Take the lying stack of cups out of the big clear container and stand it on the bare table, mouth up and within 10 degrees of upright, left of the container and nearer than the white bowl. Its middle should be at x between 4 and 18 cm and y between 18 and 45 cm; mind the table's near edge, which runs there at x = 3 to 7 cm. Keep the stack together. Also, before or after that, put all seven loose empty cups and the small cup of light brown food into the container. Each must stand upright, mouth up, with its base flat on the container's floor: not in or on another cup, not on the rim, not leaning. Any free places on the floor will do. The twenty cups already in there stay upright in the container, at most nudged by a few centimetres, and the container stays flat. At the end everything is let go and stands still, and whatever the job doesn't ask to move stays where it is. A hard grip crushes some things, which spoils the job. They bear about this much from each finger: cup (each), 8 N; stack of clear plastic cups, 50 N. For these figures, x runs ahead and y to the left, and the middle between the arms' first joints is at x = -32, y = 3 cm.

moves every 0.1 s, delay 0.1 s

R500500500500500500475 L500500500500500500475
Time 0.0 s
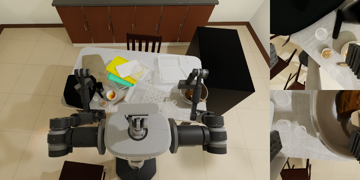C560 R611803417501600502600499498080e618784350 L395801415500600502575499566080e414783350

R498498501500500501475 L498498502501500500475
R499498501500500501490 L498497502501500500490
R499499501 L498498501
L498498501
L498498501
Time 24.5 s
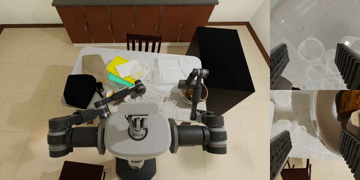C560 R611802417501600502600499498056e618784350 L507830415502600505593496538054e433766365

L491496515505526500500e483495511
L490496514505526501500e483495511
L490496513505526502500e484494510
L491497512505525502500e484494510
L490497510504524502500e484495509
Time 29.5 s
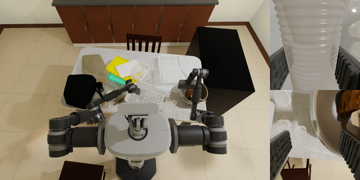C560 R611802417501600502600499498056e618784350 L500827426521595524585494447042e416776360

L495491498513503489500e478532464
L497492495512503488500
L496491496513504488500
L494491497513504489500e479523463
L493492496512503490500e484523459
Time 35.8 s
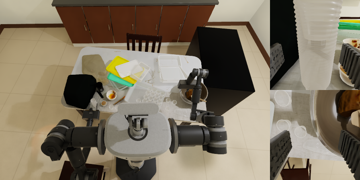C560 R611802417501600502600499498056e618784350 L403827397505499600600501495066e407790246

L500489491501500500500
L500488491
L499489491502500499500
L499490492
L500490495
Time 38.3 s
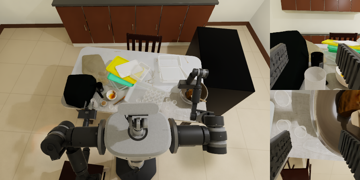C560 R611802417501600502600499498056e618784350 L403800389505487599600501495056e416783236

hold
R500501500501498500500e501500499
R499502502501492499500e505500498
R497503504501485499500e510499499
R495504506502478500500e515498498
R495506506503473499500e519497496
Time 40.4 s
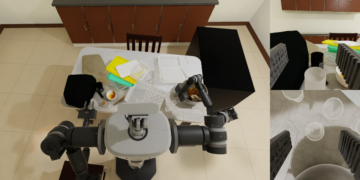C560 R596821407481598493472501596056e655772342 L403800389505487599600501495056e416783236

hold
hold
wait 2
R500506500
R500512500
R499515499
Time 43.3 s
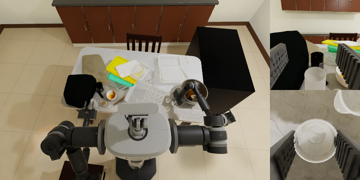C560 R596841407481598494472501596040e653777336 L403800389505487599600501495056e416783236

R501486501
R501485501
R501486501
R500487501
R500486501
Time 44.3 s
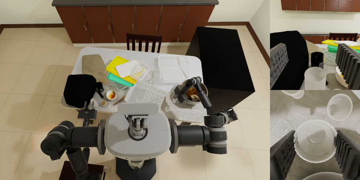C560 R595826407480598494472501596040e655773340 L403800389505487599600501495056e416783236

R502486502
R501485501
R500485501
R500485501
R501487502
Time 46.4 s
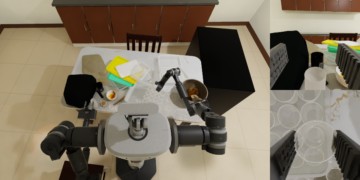C560 R549826439483598509556502583040e606775361 L403800389505487599600501495056e416783236

R426490512500518500500e435485511
R432488507500515500500e442483508
R439487503501513501500e450484504
R449487501501510501500e458485502
R463490499501507500500e470488501
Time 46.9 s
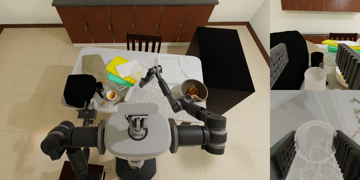C560 R518821443487598515578501563040e580769365 L403800389505487599600501495056e416783236

R477493499501504500500e482492500
R491496499e493497500
R497499499
hold
hold
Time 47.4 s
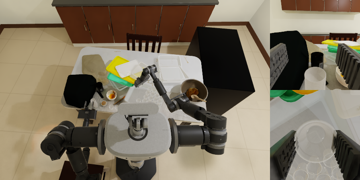C560 R513819442488598516580500560040e573767364 L403800389505487599600501495056e416783236

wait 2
R500506500
R500512501
R500514500
R500514499
R500514499e508500503
R501515499e510499505
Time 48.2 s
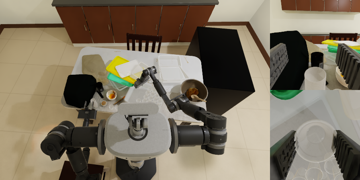C560 R511826442487598516580501560040e573767364 L403800389505487599600501495056e416783236

R503514501
R502509501
R500509500
R500513500
R500515499
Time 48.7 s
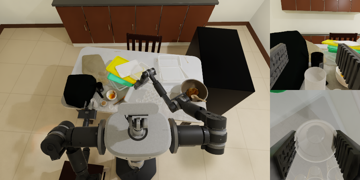C560 R512832443488598516580500559040e575767365 L403800389505487599600501495056e416783236

R500514499e505498503
R500514499e506498504
R502514501
R501514500
R501509499
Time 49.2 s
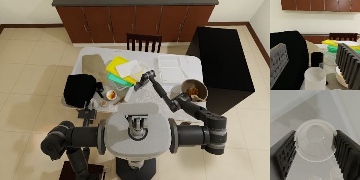C560 R512840443488598516580500559040e576767365 L403800389505487599600501495056e416783236

R500505499
R500505500
R500505500
R500504500e505497505
R500502500500499500509e505497505
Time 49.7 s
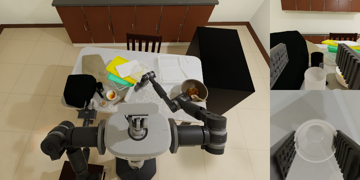C560 R511842442487598516580501560040e576767365 L403800389505487599600501495056e416783236

R502500501500499499509
hold
hold
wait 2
R500494500
R500488500
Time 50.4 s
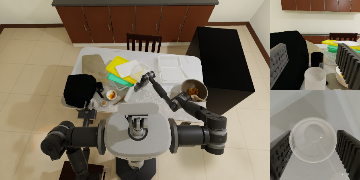C560 R512842442488598516580500560049e577766366 L403800389505487599600501495056e416783236

R499486501
R500486501
R500491500
R500493496500500501508
R500492491500500500508
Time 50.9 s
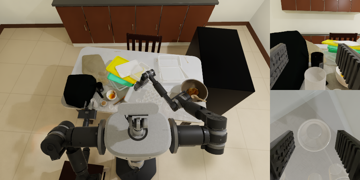C560 R511835442487598516580500560054e578766366 L403800389505487599600501495056e416783236

R501492490e511504499
R500492489e512503500
R503495494
R501498498
hold
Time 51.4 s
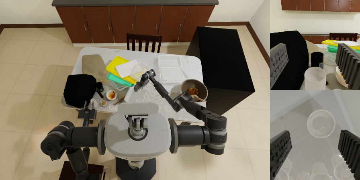C560 R512832438488598516580500560056e582768366 L403800389505487599600501495056e416783236

hold
hold
R509501500e508503499
R532503499499496499500e527508499
R562505495498491497500e551512498
R586505489498488495500e570513494
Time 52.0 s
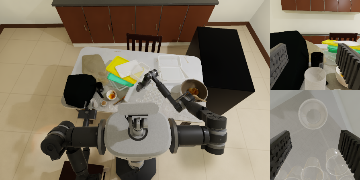C560 R523832436488598514575500566056e594770365 L403800389505487599600501495056e416783236

R601503479497485493500e584510489
R604501469496482492500e588504484
R600497461495480492500e586497479
R590494456495481492500e578492477
R569493462496485493500e560490480
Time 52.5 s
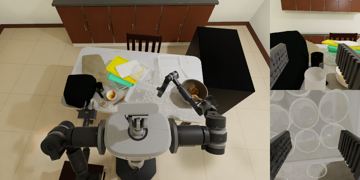C560 R567831422495600503550499586056e628772360 L403800389505487599600501495056e416783236

R544496476497492495500e537492487
R519499491499498498500e515496494
R505500499
hold
hold
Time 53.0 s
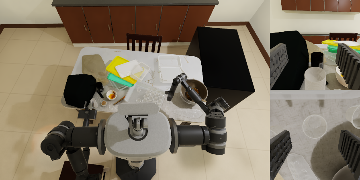C560 R583829413501600500541500591056e644770354 L403799389505487599600501495056e416783236

hold
R500506500
R500512500
R500514499
R500514499
R499515499
R499515499
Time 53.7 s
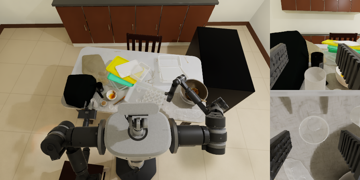C560 R583836413501600500541500591056e643771353 L403799389505487599600501495056e416783236

R499513499
R500512499
R500513499
R500509499500499500489
R499505499500499500489
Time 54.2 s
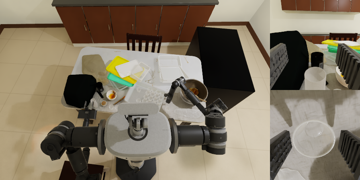C560 R583842413501600500540500592050e642773351 L403799389505487599600501495056e416783236

R500502500500500500487
R500501500500500500490
hold
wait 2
R500494500500500500507
R500488500
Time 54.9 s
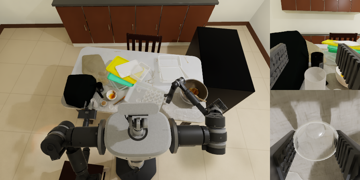C560 R583842413501600500540500592041e642773351 L403799389505487599600501495056e416783236

R500486500
R500485501
R500486501
R500486501
R500485501
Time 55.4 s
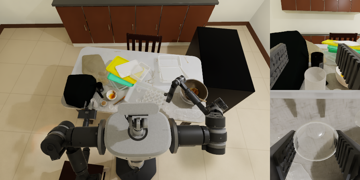C560 R582835412501600499539500592041e643771353 L403799389505487599600501495056e416783236

R500491502
R500491502
R501487500
R500485501
R500486501
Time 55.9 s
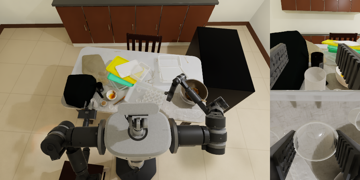C560 R582829412501600499540500592041e643770355 L403799389505487599600501495056e416783236

R500486502
R501486502
R500485501
R500491501
R500496501
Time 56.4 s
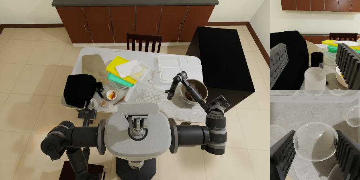C560 R582822413501600500540500592041e643768357 L403799389505487599600501495056e416783236

hold
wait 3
R495502503500501501500e495501502
R479505511500504502500e480504508
R459509520499508502500e460506516
R436511525499510503500e441506522
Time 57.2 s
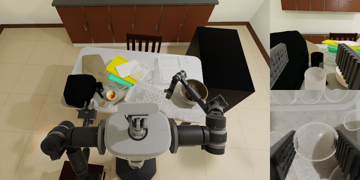C560 R575824417499600499547501589041e634768360 L403799389505487599600501495056e416783236

R420512524499510503500e429503523
R408510519499509502500e418498522
R403505511499508501500e414491519
R401501502499506501500e414485514
R408498495500504499500e420481508
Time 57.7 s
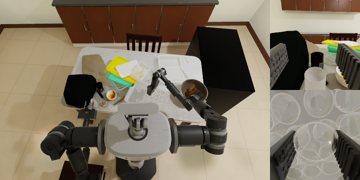C560 R531830426498600499562502578041e598767369 L403799389505487599600501495056e416783236

R422495489500502498500e431480503
R440493488e448482500
R462495491500500499500e468488499
R484497496e486494499
R496499499
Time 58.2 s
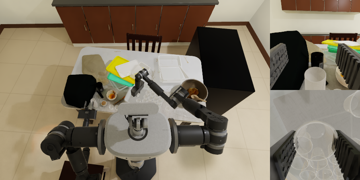C560 R506828422501600499564500577041e574760370 L403799389505487599600501495056e416783236

hold
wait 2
R499506500
R500512500
R501514499
R500514499
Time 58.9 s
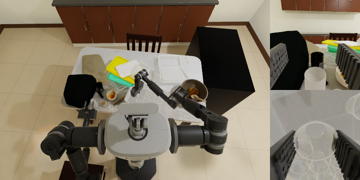C560 R506831422501600500564500576041e573760369 L403799389505487599600501495056e416783236

R500510499
R500510499
R500513499
R500514499e502499501
R500514499e501498502
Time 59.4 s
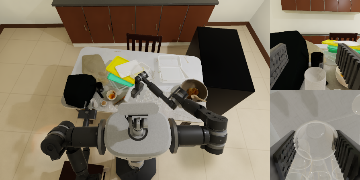C560 R506839422501600499564500576041e572761368 L403799389505487599600501495056e416783236

R501510500
R500506499
R500505500
R500505500
R500503499
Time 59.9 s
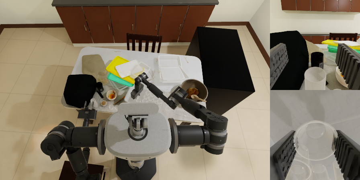C560 R506842422501600500565500576041e572760369 L403799389505487599600501495056e416783236

R500502499500500500514
R500501500500500500509
R500501500
hold
hold
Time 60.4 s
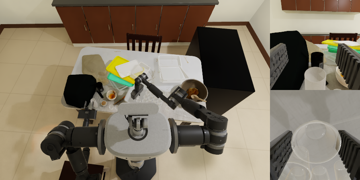C560 R506843422501600500565500576050e572760369 L403799389505487599600501495056e416783236

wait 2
R500494500
R500488499
R500486501
R500486501e506495506
R501489501e506495506
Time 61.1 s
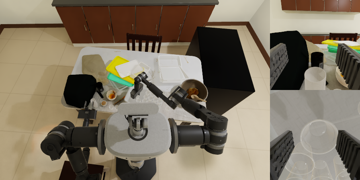C560 R505837421500600499564500577050e572760369 L403799389505487599600501495056e416783236

R502488503500500500507
R501487501500500500507
R500486501
R500486501
R500488501
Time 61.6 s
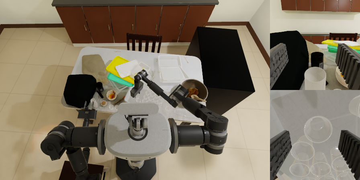C560 R505831422501600499564500577057e574758371 L403799389505487599600501495056e416783236

R500494501
hold
hold
hold
R506501503500500501500e507503501
R522504508499498503500e522508502
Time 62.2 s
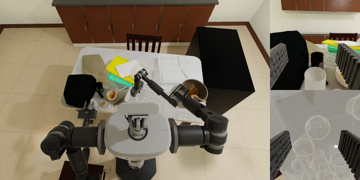C560 R506829422500600500564500577057e579759372 L403799389505487599600501495056e416783236

R545507515498495505500e543513502
R568508520498493507500e562517500
R585505522500492507500e576516496
R597501520502491507500e586513491
R603494516504489506500e589508484
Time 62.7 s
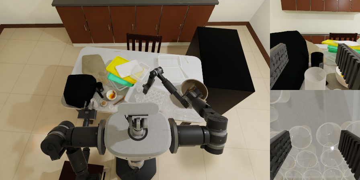C560 R539830432486599497549509587057e607764370 L403799389505487599600501495056e416783236

R606488511506489504500e588502479
R597483505507489503500e581495476
R582483499507489501500e568491477
R564485497506492499500e552490480
R539491497503496499500e530493488
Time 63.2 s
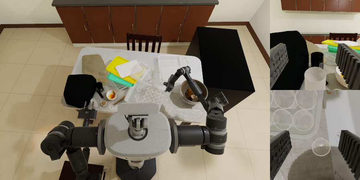C560 R582821434480598504528502596057e642763362 L403799389505487599600501495056e416783236

R518497498e512497495
R505500499
hold
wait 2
R500506500
R499512500
